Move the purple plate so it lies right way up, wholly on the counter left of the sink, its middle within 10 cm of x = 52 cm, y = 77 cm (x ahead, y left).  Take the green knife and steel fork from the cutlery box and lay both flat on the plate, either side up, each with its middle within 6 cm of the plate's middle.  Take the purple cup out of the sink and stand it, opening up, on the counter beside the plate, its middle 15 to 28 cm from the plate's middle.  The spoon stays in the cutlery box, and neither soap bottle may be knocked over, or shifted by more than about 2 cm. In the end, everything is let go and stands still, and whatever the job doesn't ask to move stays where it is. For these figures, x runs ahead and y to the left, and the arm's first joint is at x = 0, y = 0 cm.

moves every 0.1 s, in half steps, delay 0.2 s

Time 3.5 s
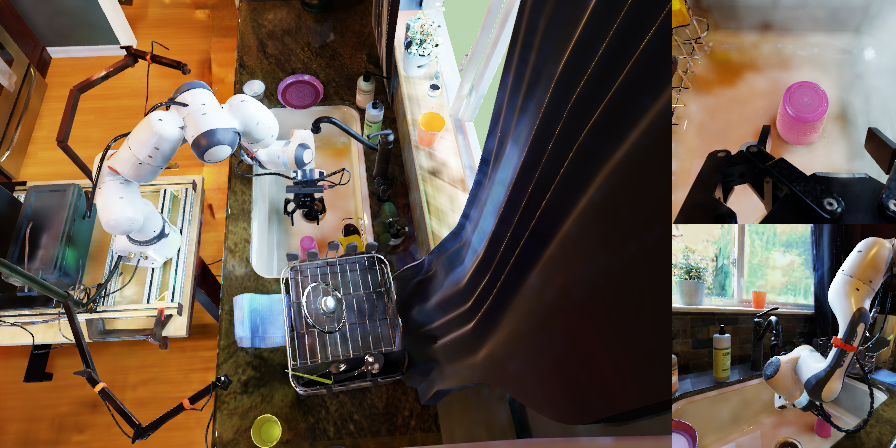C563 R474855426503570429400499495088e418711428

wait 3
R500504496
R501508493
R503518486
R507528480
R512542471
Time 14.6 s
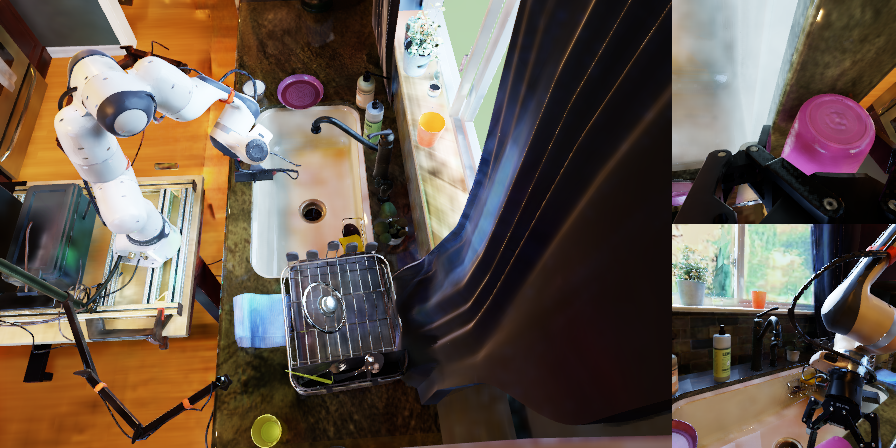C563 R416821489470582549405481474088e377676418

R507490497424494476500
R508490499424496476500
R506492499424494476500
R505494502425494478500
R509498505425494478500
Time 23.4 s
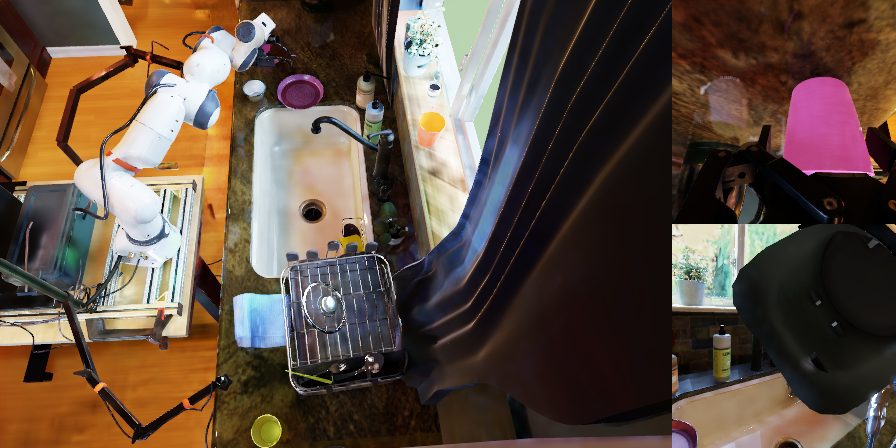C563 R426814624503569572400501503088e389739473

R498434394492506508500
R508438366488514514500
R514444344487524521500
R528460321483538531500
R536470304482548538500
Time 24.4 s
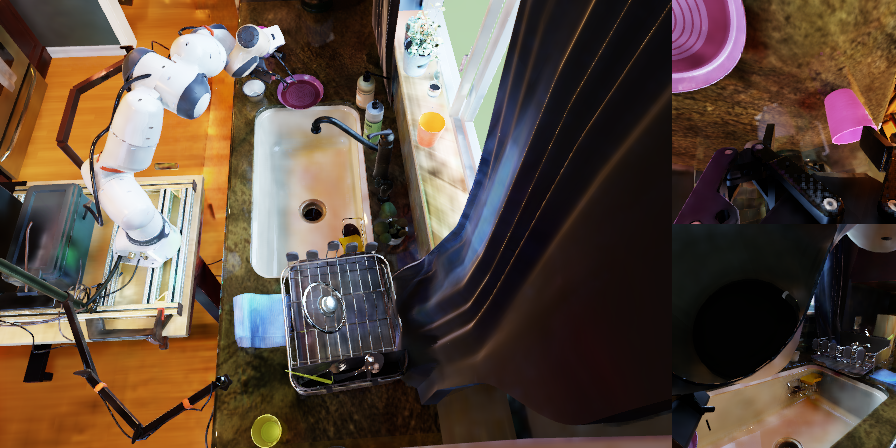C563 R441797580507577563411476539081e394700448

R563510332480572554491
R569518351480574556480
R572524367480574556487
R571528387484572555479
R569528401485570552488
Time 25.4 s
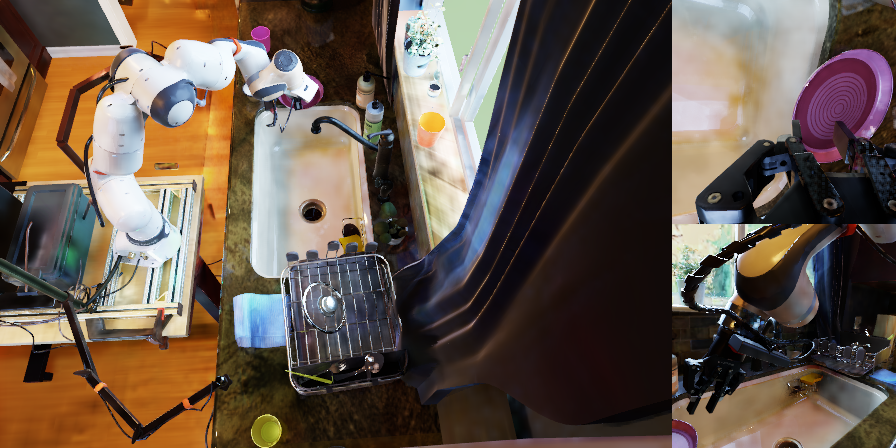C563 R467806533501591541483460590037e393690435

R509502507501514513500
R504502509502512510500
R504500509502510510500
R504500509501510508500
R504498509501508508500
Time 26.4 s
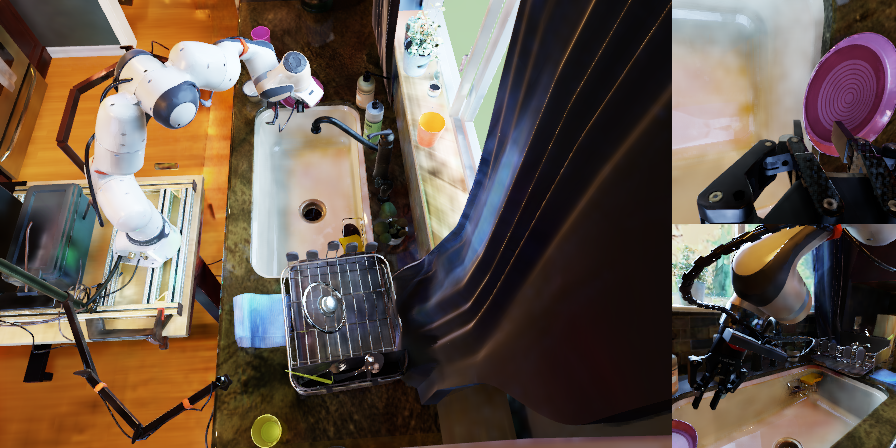C563 R469806532498592540494460591035e395691436

hold
hold
hold
R500498496
hold
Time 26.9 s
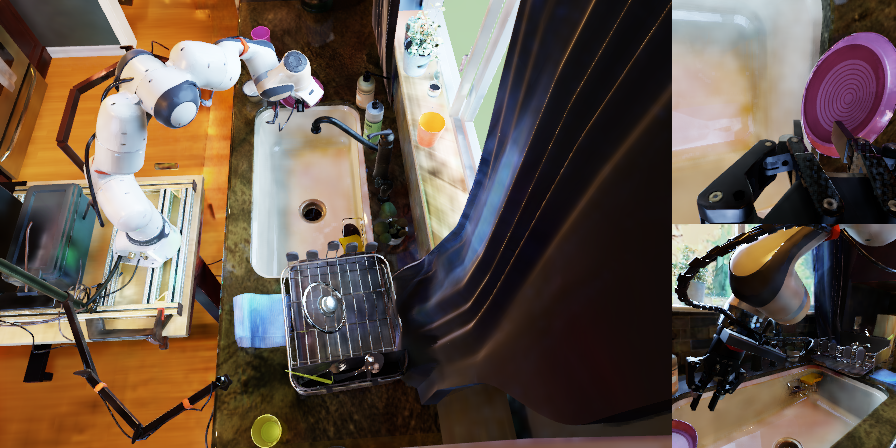C563 R469807533498592540495460591035e395692437

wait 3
R497502499
R497506499
R496518502
R493528503
R492542508
R492550512
R494556518
R499560522
R500556526
R505550528
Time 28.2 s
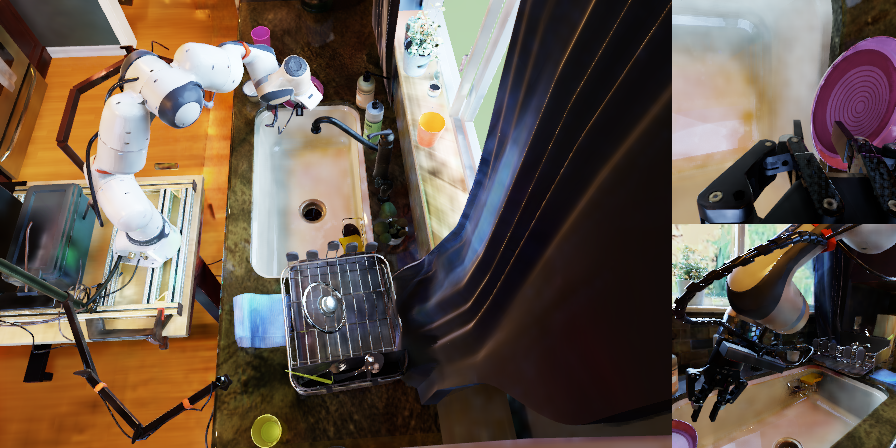C563 R467815533496592539495461592035e397694439

R507538527505500496500
R509530527505500496500
R509522522505498496500
R509516520505498496500
R507510517505498496500
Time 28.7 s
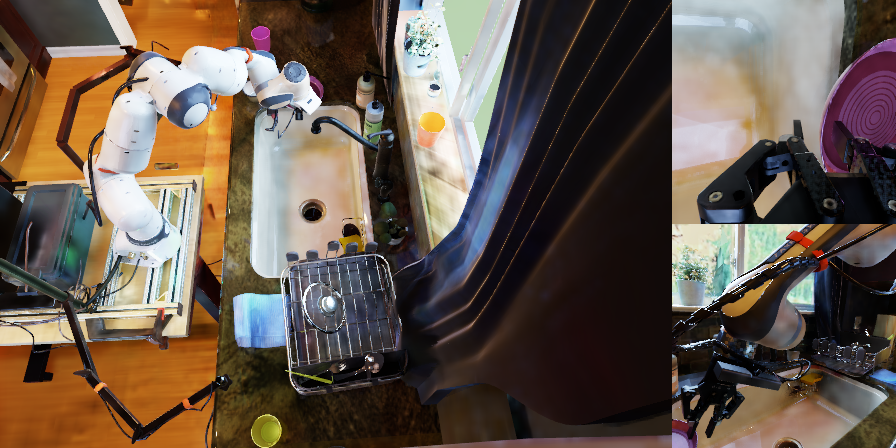C563 R466821535496592538496461592035e399698441

R506508515505498496500
R505506513505498496500
R507506512505498496500
R507506512505498496465
R507506510505498496465
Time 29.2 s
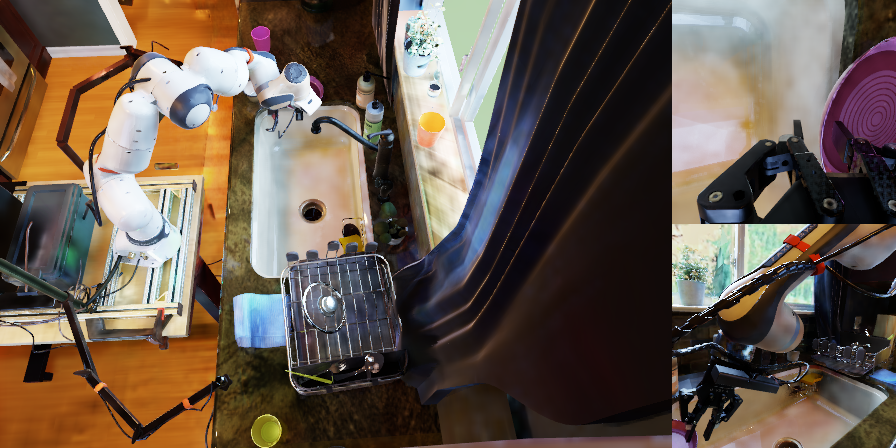C563 R467822536496592539496461592035e400699442

R504506509503498497468
R504504505502498499477
R503500503502498499487
R504498500
hold
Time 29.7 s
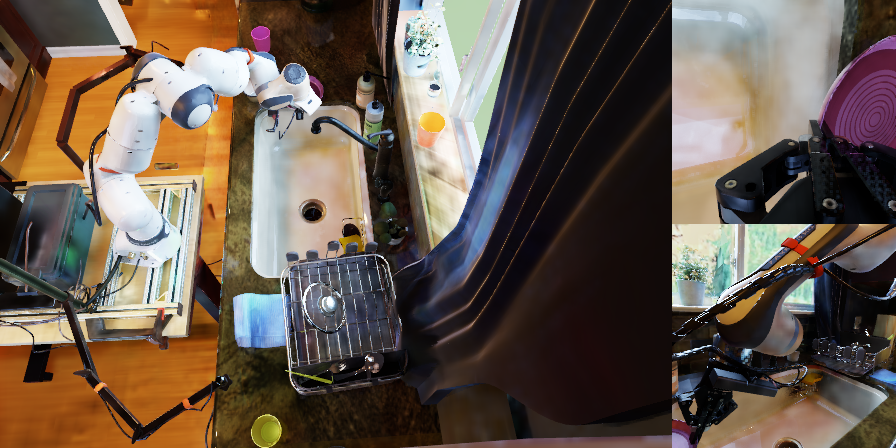C563 R467823538498592540495460591003e400700443

hold
hold
hold
hold
hold
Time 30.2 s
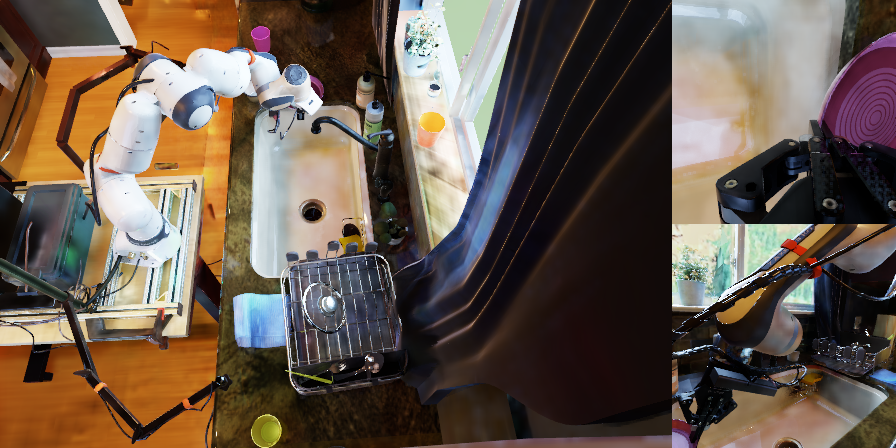C563 R468823538497591541494459591003e401700442

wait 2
R500494500
R500490500
R499480507
R497472514
R494466531
R489462546
R485466567
R488472583494502502496
R491488597493502503496
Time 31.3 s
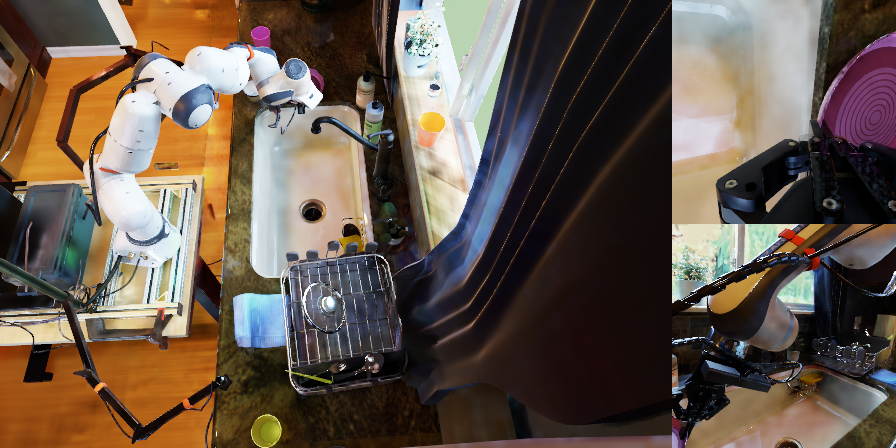C563 R468818544498590543493457590003e400701444

R497504606492504501496
R503520599492504501496
R506528591492504501496
R508534570491502499496
R512534554491502499496
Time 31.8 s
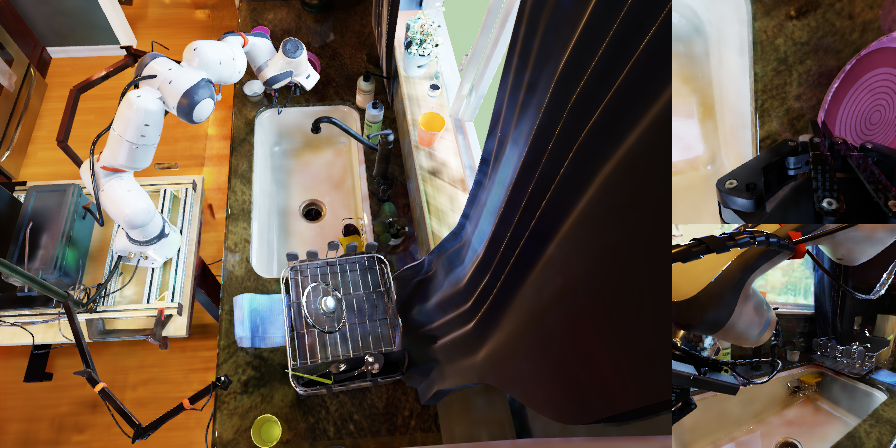C563 R465814563497590544494456590003e399707451

R512534534491502499496
R510532518491504499496
R509530507491504499496
R506526499491504499496
R504520498493502499496
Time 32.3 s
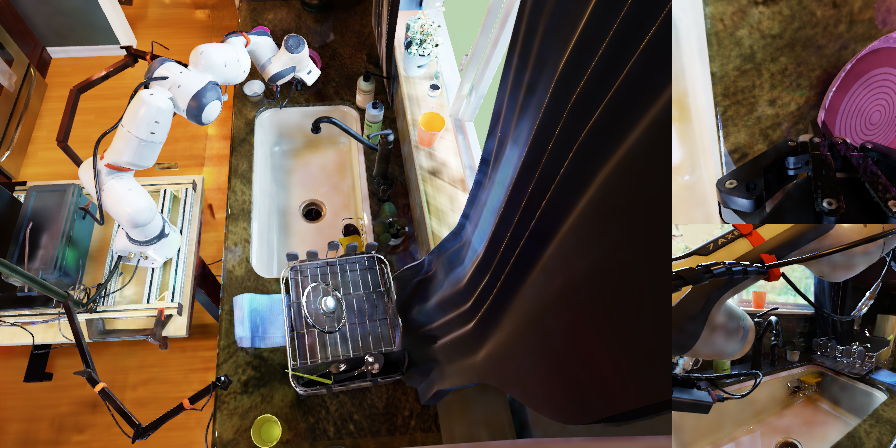C563 R465820571497590543494456590003e400715457

R502514499493502499496
R501510497493502499496
R501506497493502499496
R501506497493502499496
R501506497493502499496
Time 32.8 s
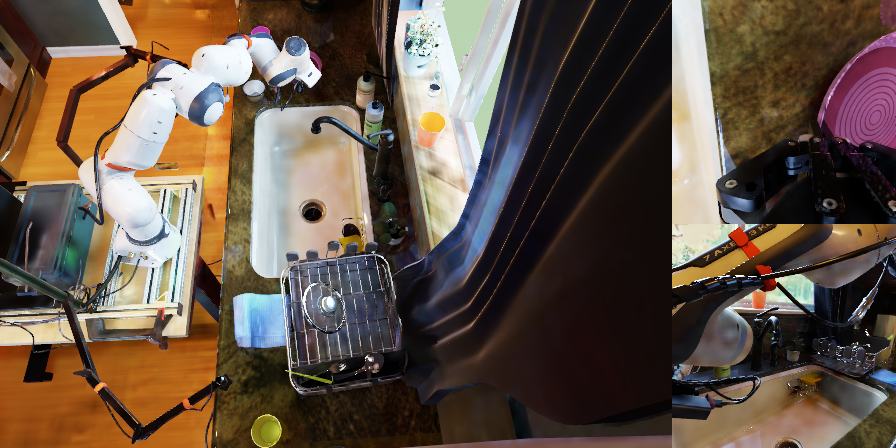C563 R466822571496590543494457590003e401717458

R501506497493502499496
R499506498493502499496
R499504498496502500515
R497502499496502500515
R499500498498500501514
R501500497498500501505
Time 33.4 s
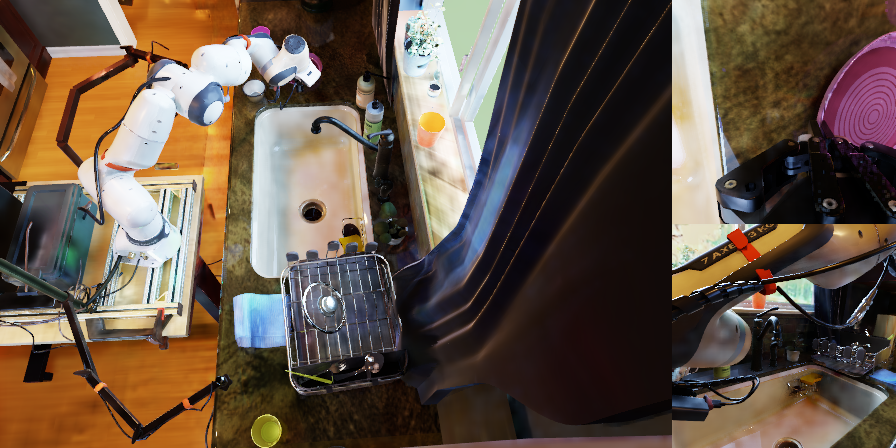C563 R466822571498591541495459591008e400717458

hold
hold
hold
hold
hold
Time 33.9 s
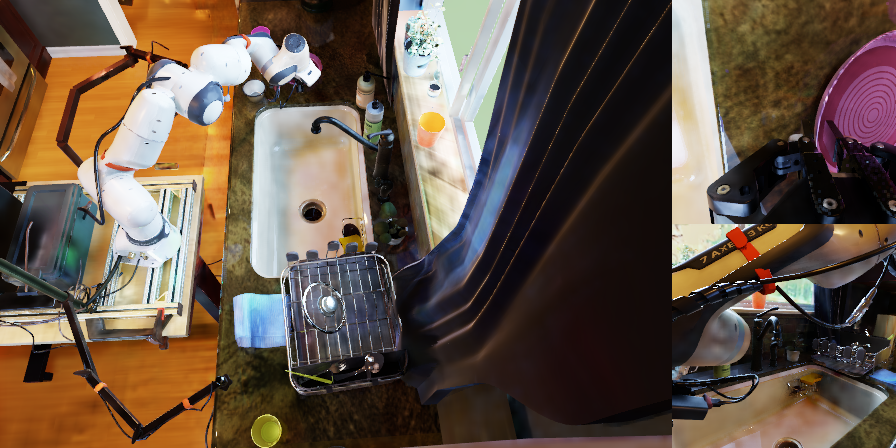C563 R466822570498592540495460591018e400717458

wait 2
R499494498
R498490496
R499474492
R498460486
R493438464
R488422442
R476412404496500502500
R463408372493500503500
R447410335492500506500
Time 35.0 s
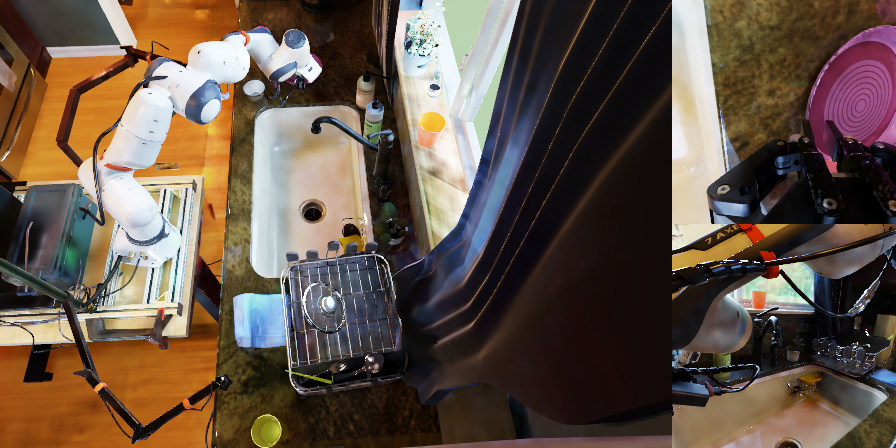C563 R467815569499591541495459591018e399713456

R434412311492500506500
R424416291492498506500
R416418282492498506500
R410420278493498505500
R410420278493498505500
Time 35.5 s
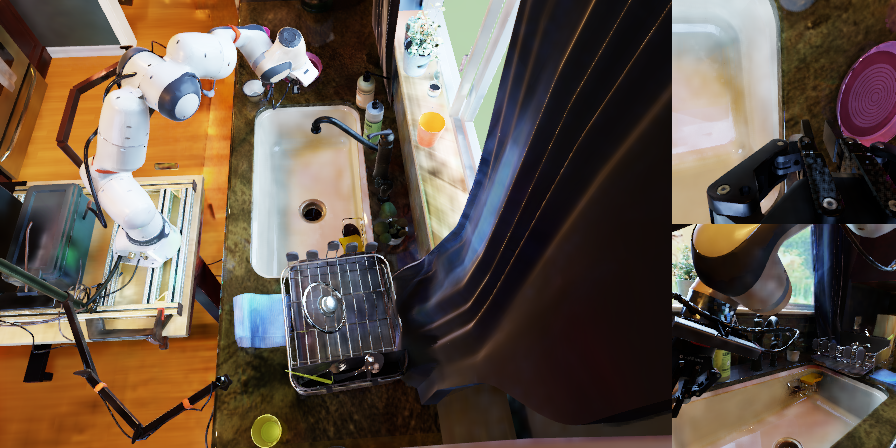C563 R464801545498593536498464593018e392693441

R408422278493498505500
R409422282495500504500
R411424286494500502500
R412424289
R421430290496498500500
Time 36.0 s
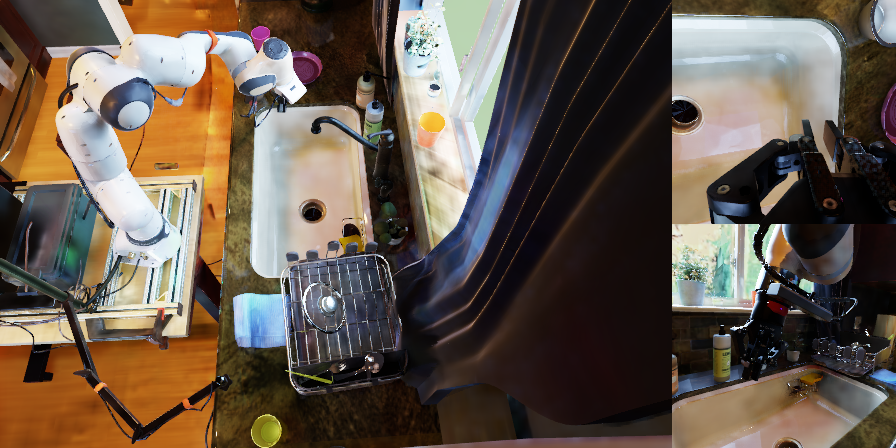C563 R454787509494595529501471596018e375676420

R428436291496498500500
R444446291494498501500
R457456292496496500500
R476470295496496500507
R490480298496496500507
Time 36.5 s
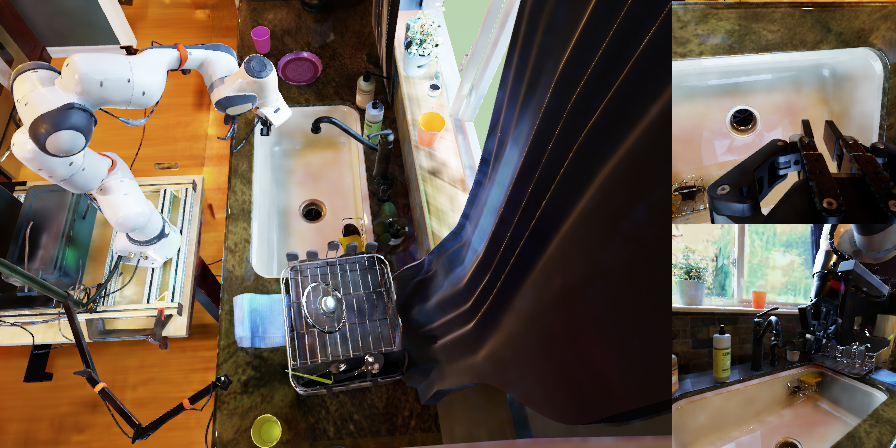C563 R446774472492597524504476597018e353670400

R505490302496496500510
R513494305497496499505
R519498309497496499509
R522498312496496500505
R526494315496494502508
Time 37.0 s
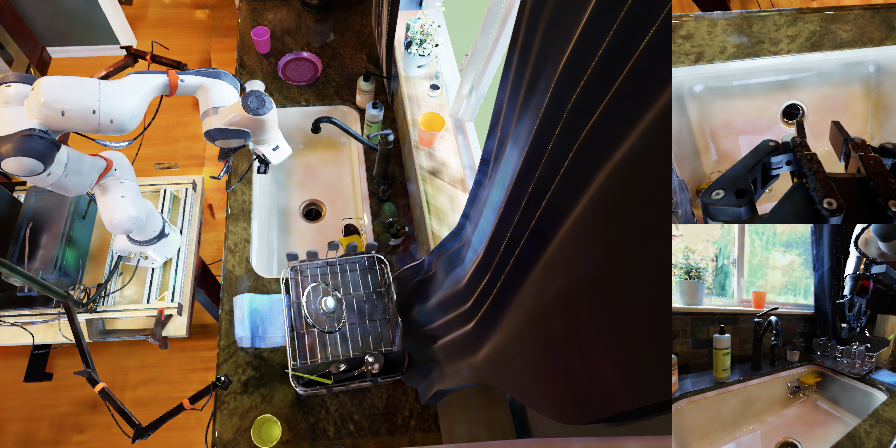C563 R449770429491598519507482598032e343671392

R531492317496494502500
R537492317496494502509
R541496315494494502505
R543498314493494505509
R545498315493492505505
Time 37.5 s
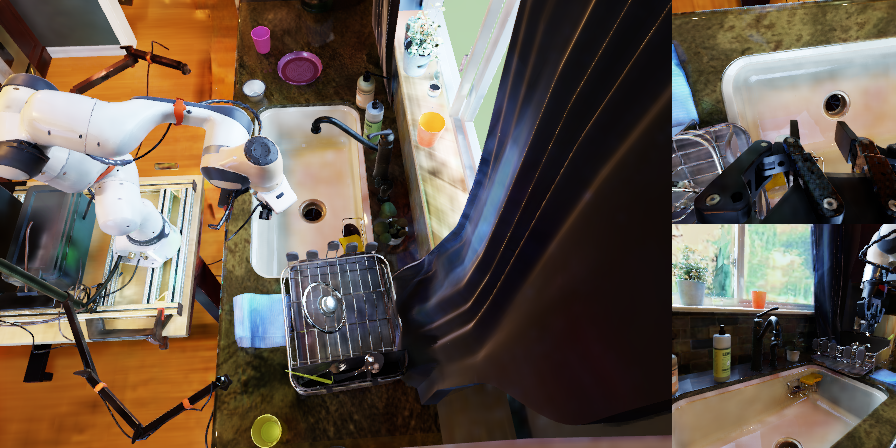C563 R454768395491598516509485598042e344671391

R549498314493492505509
R551498313493492505505
R552500310493492505509
R554500310493492505505
R556500311495494504508
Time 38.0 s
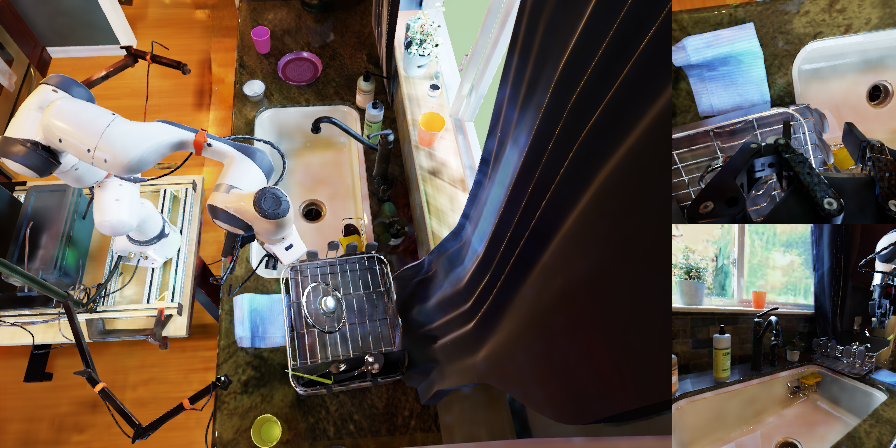C563 R461767359489599511511491599054e359671391

R560500314498494505500
R562502313498494505509
R565502311497494503505
R566504318497494503508
R564506325499492503500
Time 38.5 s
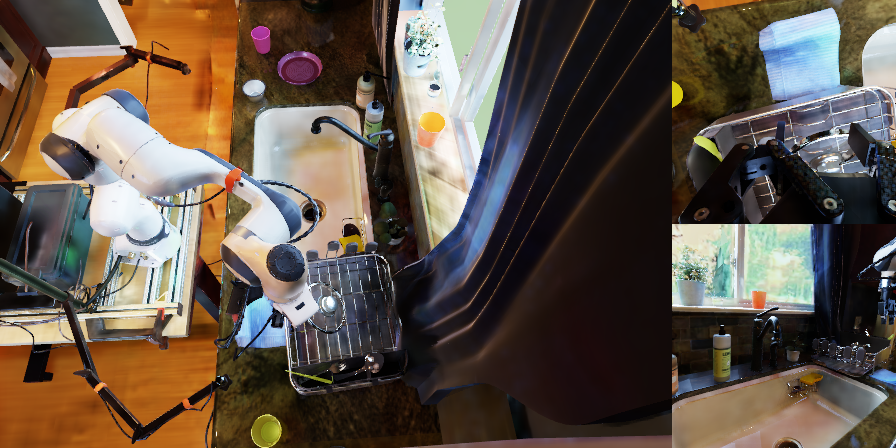C563 R467765322486599504513497599066e381677389

R560506350501492502506
R556506372500492500500
R548506408502492499500
R542506436503492497500
R533504466505490496500
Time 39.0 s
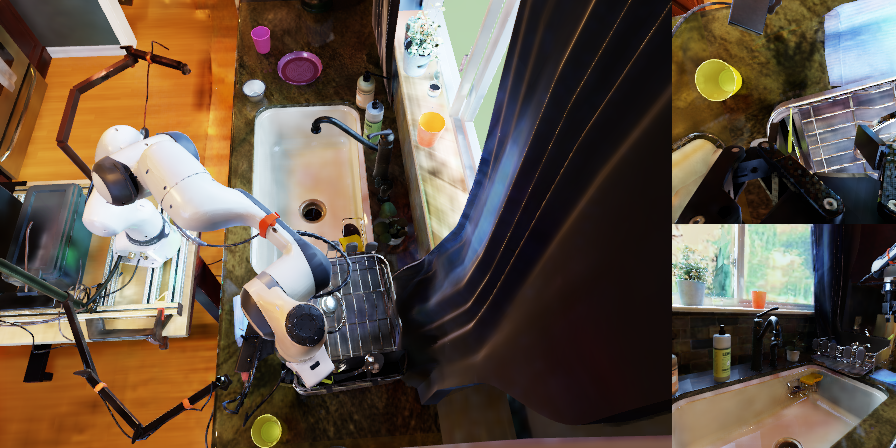C563 R473765293483598501514502599074e402691379

R528502484506490493500
R523500497508492492500
R520500500507492491500
R518500501507492491500
R515502500507494491500
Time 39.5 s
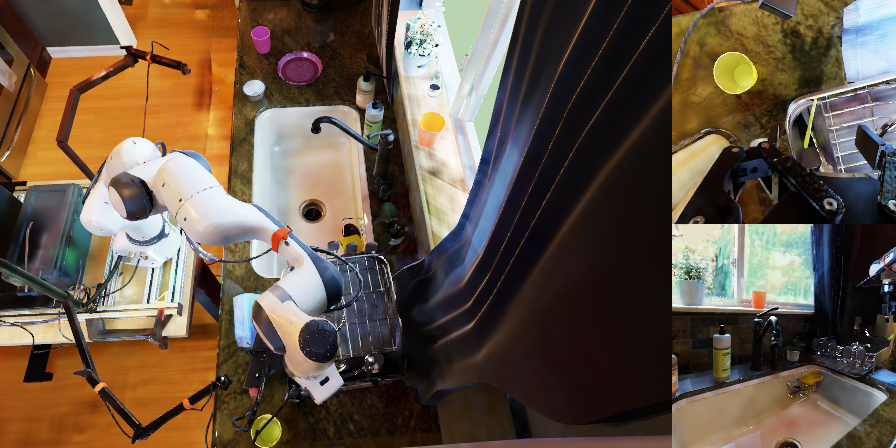C563 R476765287480598499513504599074e407698374

R511504500506494493500
R506504499505496496500
R504502500
R504502500
hold
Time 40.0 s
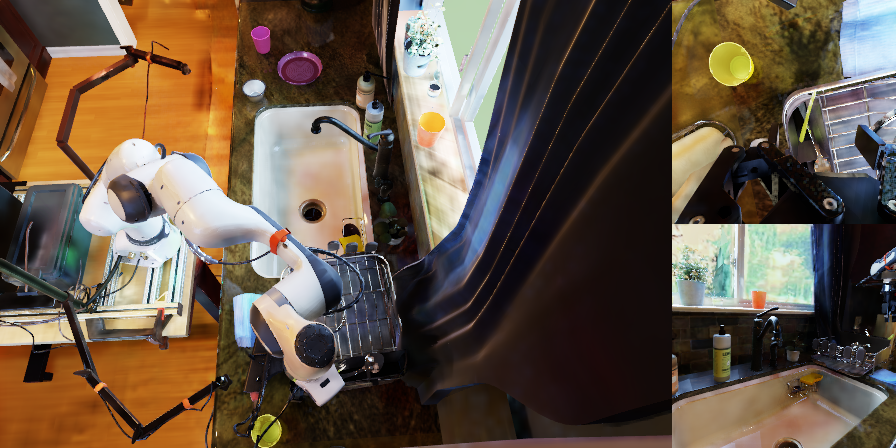C563 R477765287484599502510500599074e407698372

hold
hold
hold
hold
hold
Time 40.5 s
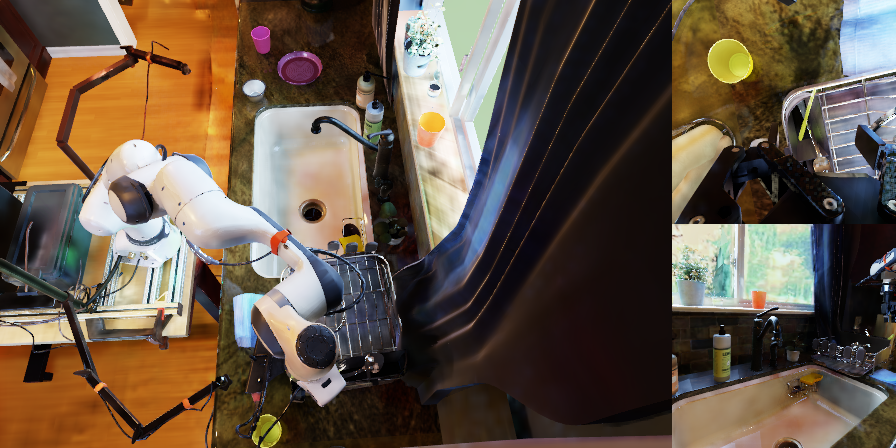C563 R478765287484599502510500600074e407699372

R498502501
R496506502
R496518502499502498489
R495530504499502498489
R493546505499502498479
R494558507498500496487
R496566510498500496478
R496570515498500496487
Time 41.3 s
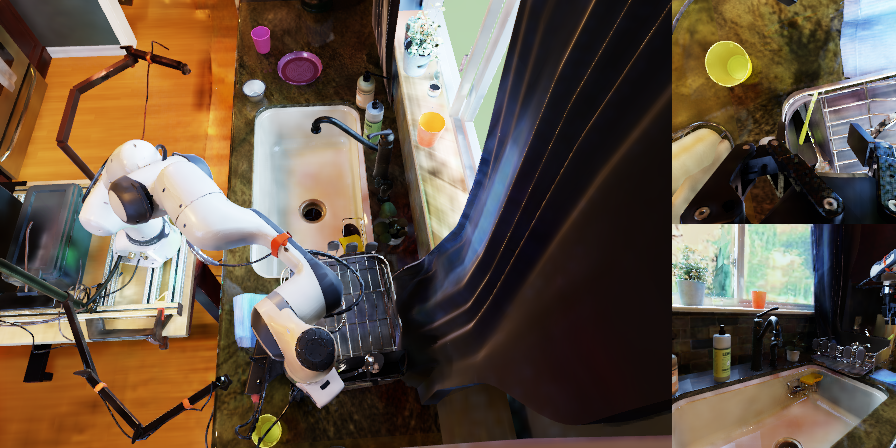C563 R477769286484599502510499599058e407699372

R494568516498500496485
R491564515498500496492
R493556514498500494495
R492550512
R493540514
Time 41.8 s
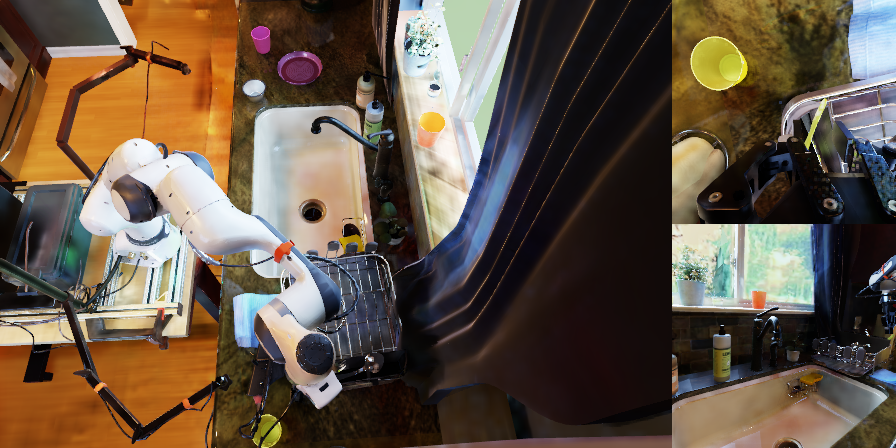C563 R476781287483599502510500599035e408699373

R495532513
R495522513
R497514512
R497512514
R497512514
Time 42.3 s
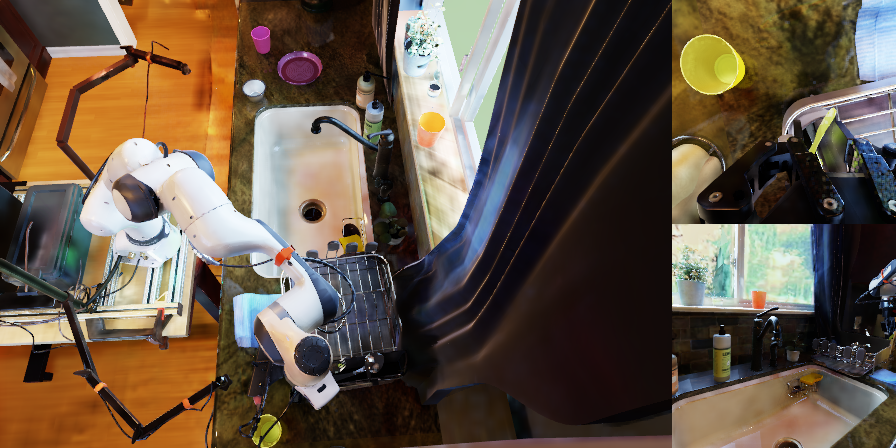C563 R475787287484599502511500599035e408699374

R497510514500498496465
R496510515500498496465
R496512515500498496468
R494512516501498497477
R492512517502500499486
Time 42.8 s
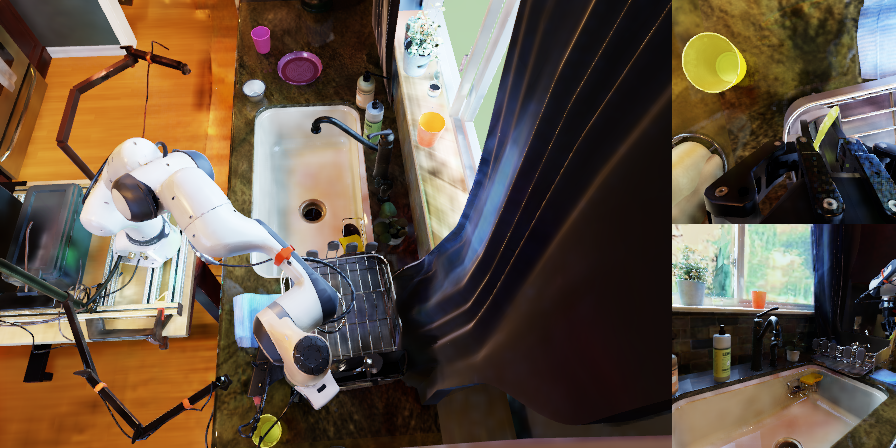C563 R476787286485599501511501599018e408698374

R489510511503500501495
R487504501
R487498499
R484482498
R481464497
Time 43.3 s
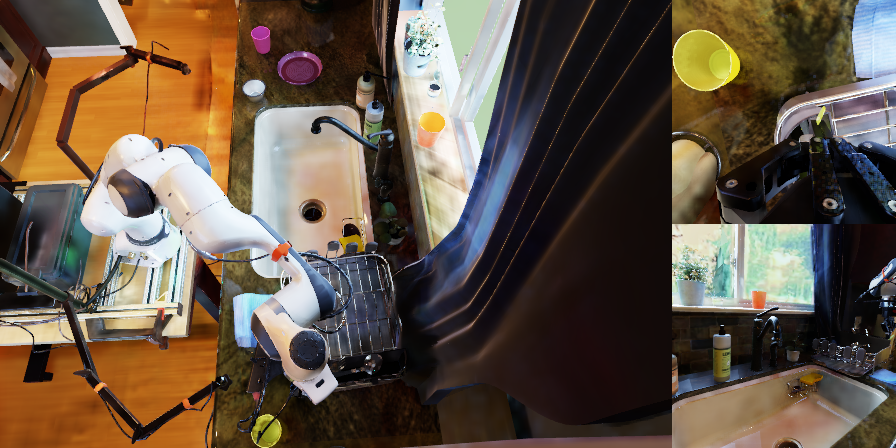C563 R476787289487599501510500599002e406696376

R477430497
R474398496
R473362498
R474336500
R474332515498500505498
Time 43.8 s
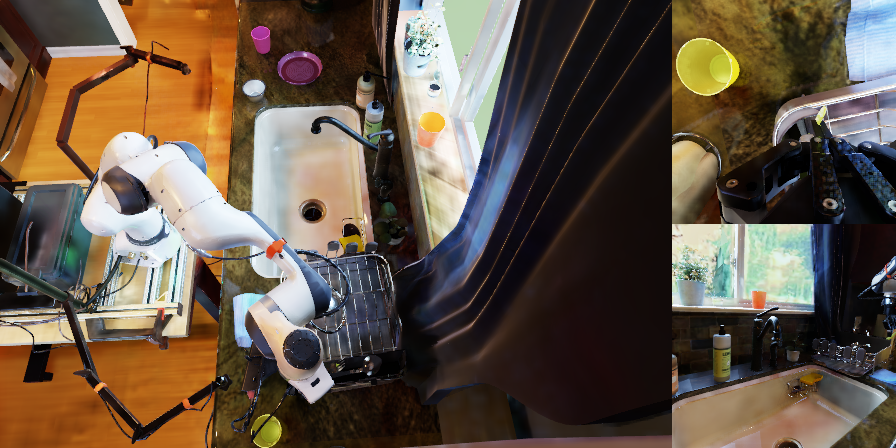C563 R474781290488599503510499599001e404693376

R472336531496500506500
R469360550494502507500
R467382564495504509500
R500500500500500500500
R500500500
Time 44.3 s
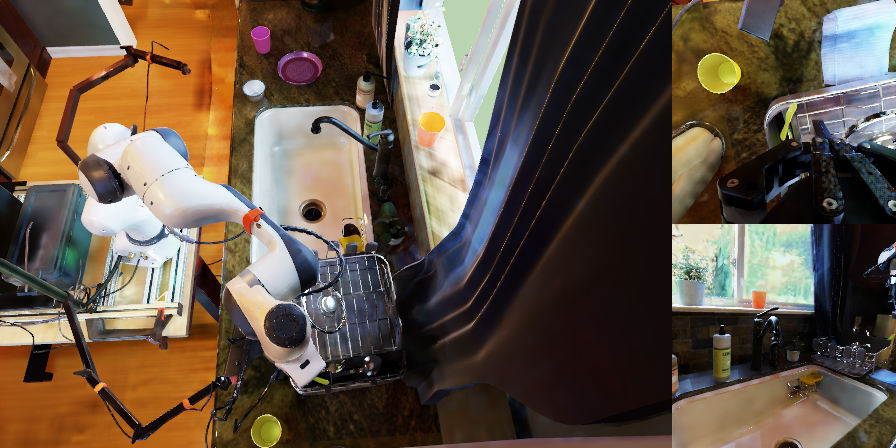C563 R470755296489599503508498600000e396686379

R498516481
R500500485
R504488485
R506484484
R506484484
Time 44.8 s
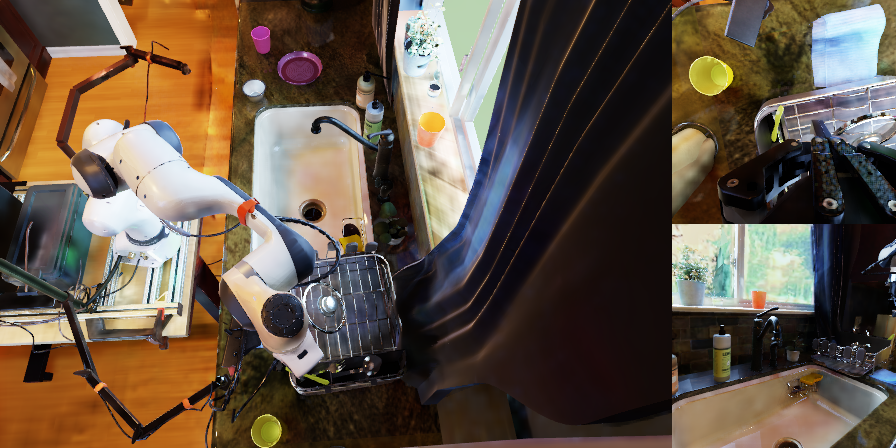C563 R469755299489599505507496600000e393684381

R508486483496502500514
R510490483
R515498478496504502510
R518510477497504503500
R527524471498506505514
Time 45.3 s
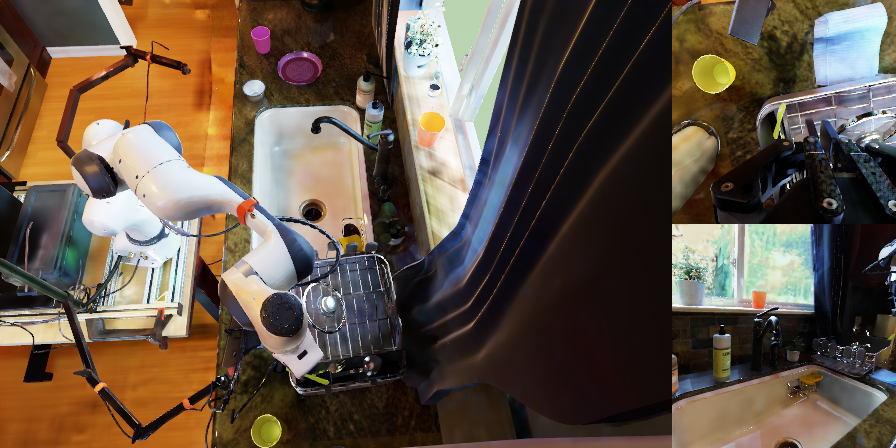C563 R470754298490599503507497600014e394685380

R534534468496508506515
R541540463497512508532
R546544459497514508523
R546542461495514509535
R543540462495514509530
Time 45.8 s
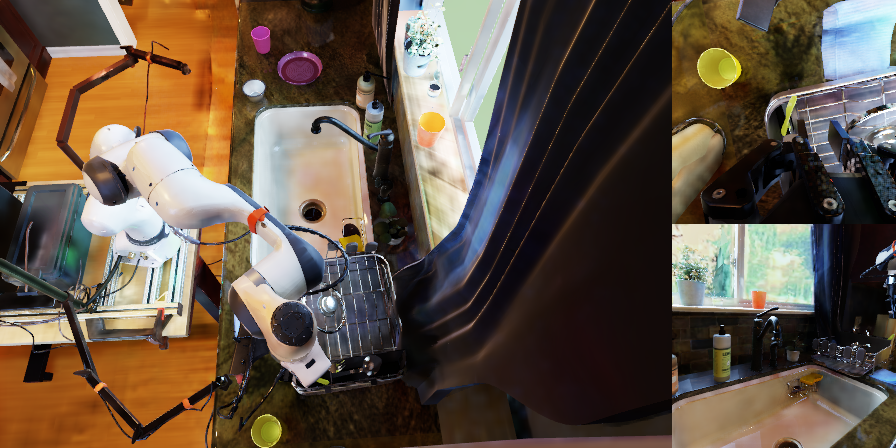C563 R475759293489599502510499599033e399690377

R537532469497514508530
R531524476499512507522
R523514484499510507516
R517508488499510507507
R511502495501508506500
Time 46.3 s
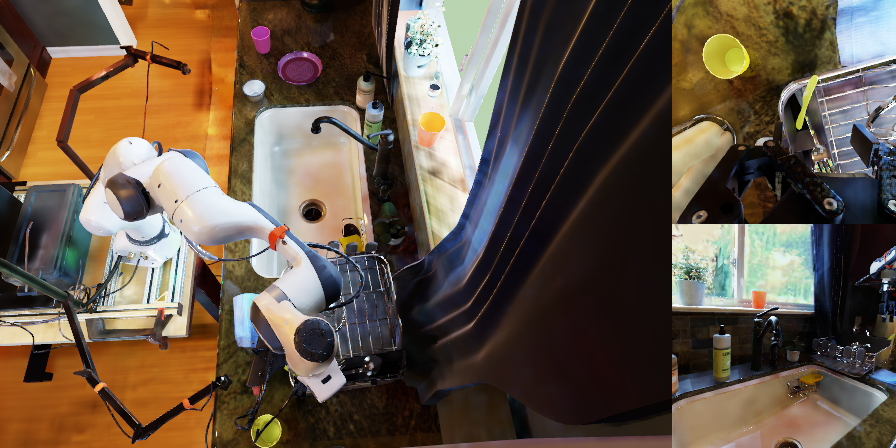C563 R481765288487599501514501599070e406697373

R506500499500508504500
R505498502502506504500
R503498503502506504500
R502498504502506504500
R502500504502506504500
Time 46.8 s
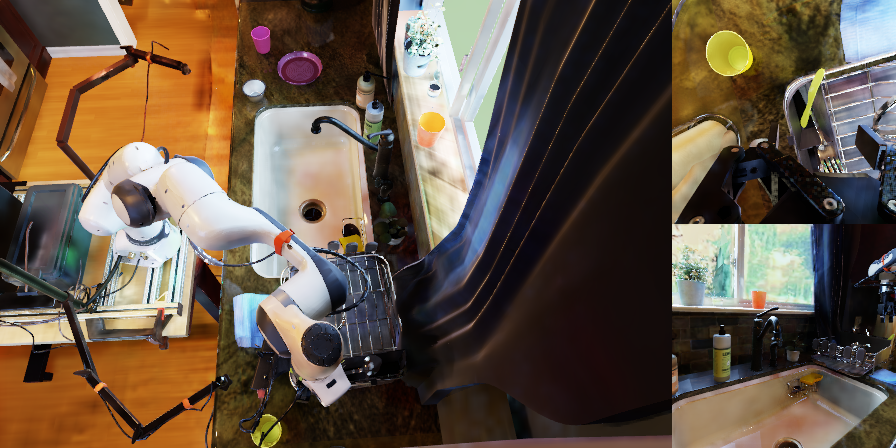C563 R482766286486599500515502599075e408700371

R502500504502506504500
hold
hold
hold
hold
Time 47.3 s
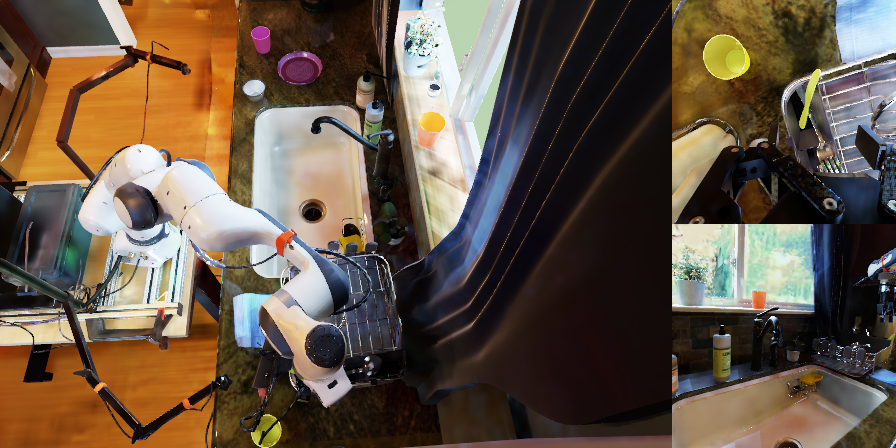C563 R482766287485599502518501598075e409702370

hold
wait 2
R496504502497498499500
R493506505
R486518508494492501488
R479526511492488501488
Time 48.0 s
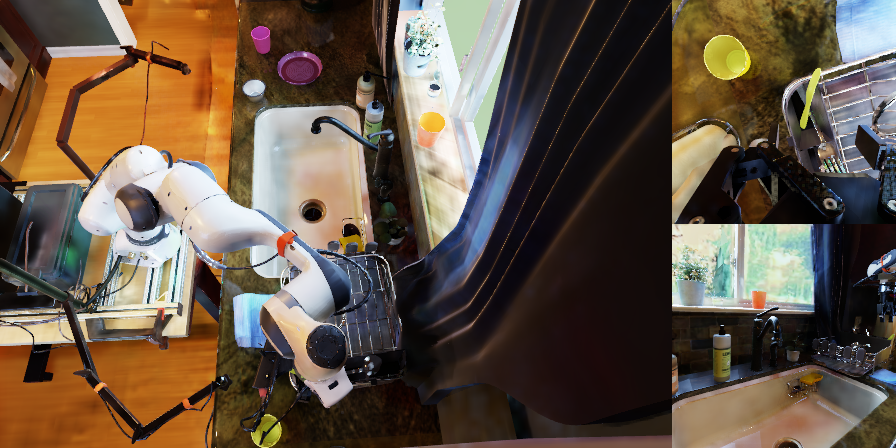C563 R483766287484599502518501598075e409702370

R466538517488484503478
R453544522484478504487
R446552525484476504478
R438556529484476504487
R440558528488478503485
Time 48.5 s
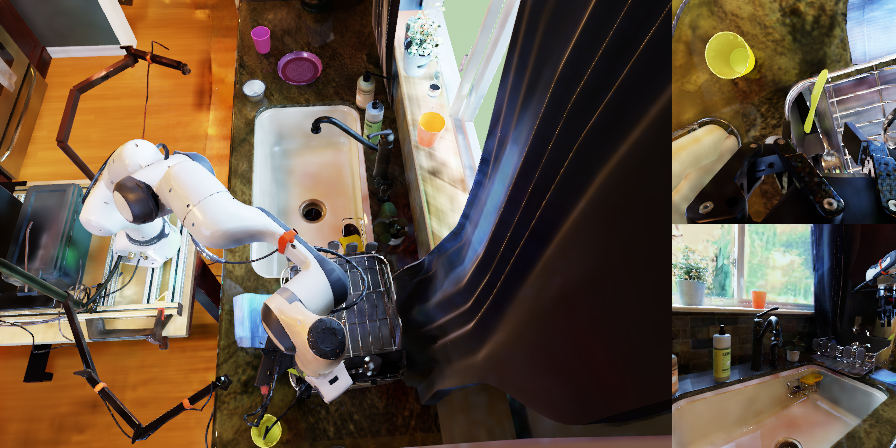C563 R481773287483598494513508599050e408698375

R443556524492480501492
R451550517494482501494
R459542511496486502500
R466532506496488502500
R472526505498488501500
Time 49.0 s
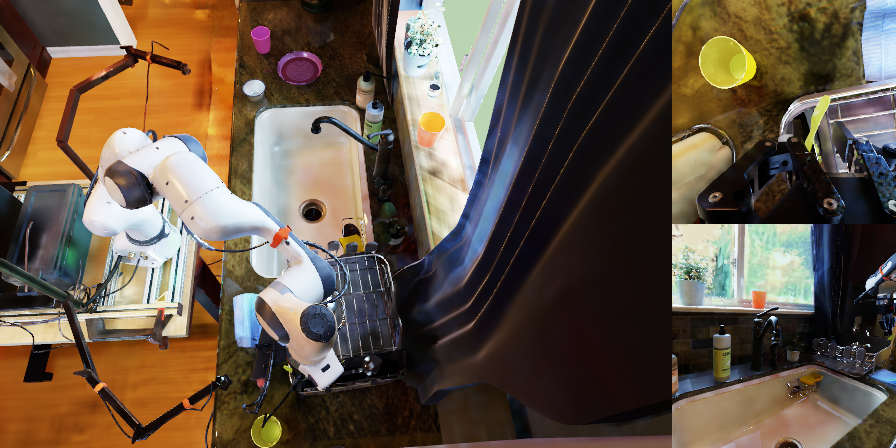C563 R475784289482598489508513599034e405693380

R476516504497488499500
R480510504497488499500
R483504505497490499500
R483500507497490499500
R483500507498490501465
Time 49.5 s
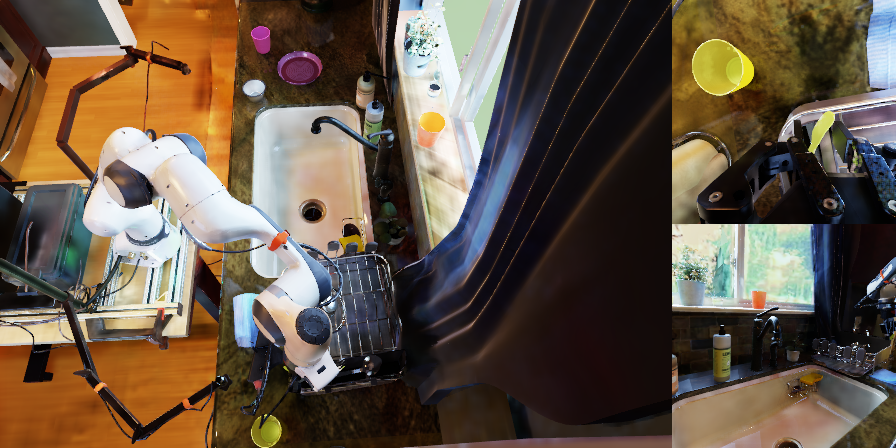C563 R474788289482598488507513599034e405693380

R483500507498490501465
R483500507498490501468
R481502506498492501477
R480504500496494502487
R482504493496498502494
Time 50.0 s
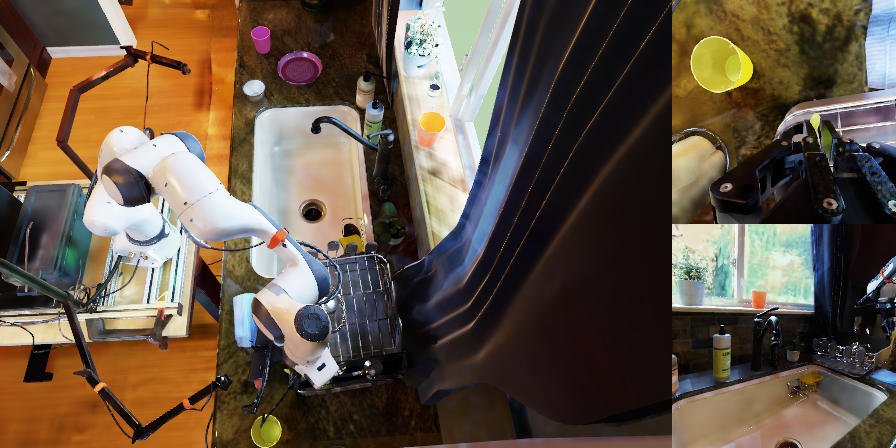C563 R474787290483598488504513599010e404692381

R483504492499502503494
R486504493499502503495
R491504493
R496504495
R500504496
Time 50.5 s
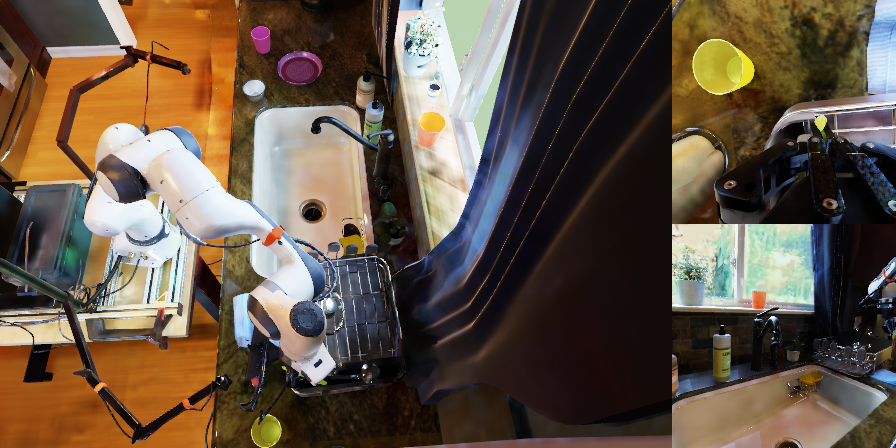C563 R472787290484598486502514599005e402690382

R501504497
R501504497
R501504497
R501504497
R501504497
R501504497
R501504497
R501504497
R501504497
R501504497500502500517
R501504497500502500517
R501502497500502500516
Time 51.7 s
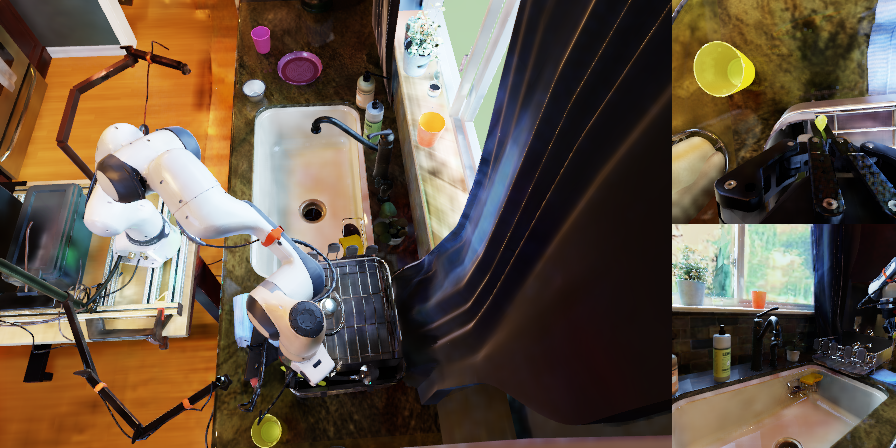C563 R472787290483598486502514599005e402690382

R503500501500502500507
R503496503
R503494503
R501492502
R498488501
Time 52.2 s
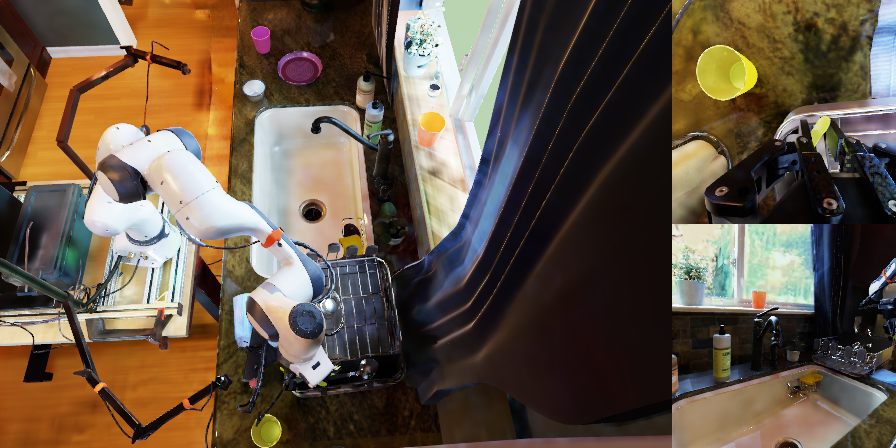C563 R471787289482597486503515599022e402690382

R496486502
R494484501
R491484499
R492486501
R495486504
R497488508
R497488508504498498478
R497488508504498498478
